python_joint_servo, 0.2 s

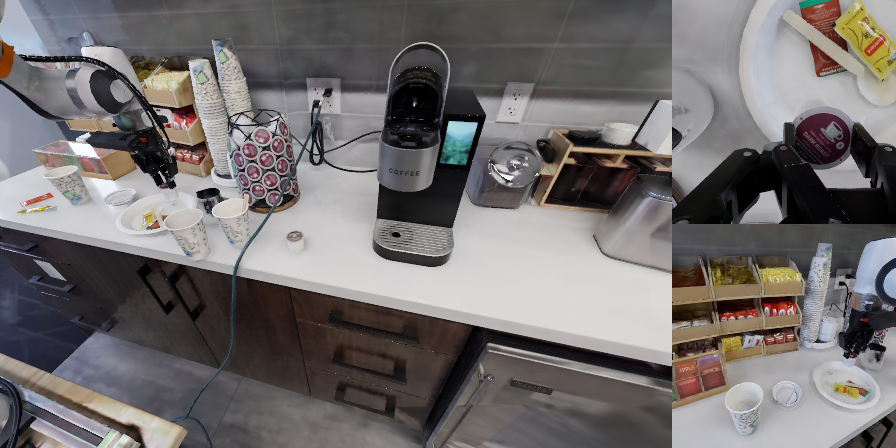R joints -4 22 17 -117 -12 138 20, 583 124 105, 0 -2 -100, 1 100 -2, 44. Camera 57 -590 495, 75 26 -61, 31 -95 -3
arm.servo_j([-0.077, 0.377, 0.297, -2.041, -0.203, 2.405, 0.349])
arm.gripper.move(0.044)

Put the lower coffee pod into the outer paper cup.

arm.servo_j([-0.159, 0.156, 0.319, -2.160, -0.078, 2.318, 0.198])
arm.gripper.move(0.042)
